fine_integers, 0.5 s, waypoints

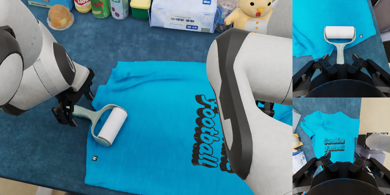R 325 -245 309, -3 0 -100, -100 0 3, 85. L 368 188 44, -7 -29 -95, -97 23 0, 85. Camera -113 -101 1055, 48 10 -87, 21 -98 0
32483,-24529,30893,22094,-22093,-339,8499,36785,18783,4399,18000,-22621,2679,8489

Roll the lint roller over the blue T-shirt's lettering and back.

32481,-24528,30891,22093,-22093,-340,8500,36976,18862,4222,18021,-22677,2770,4500
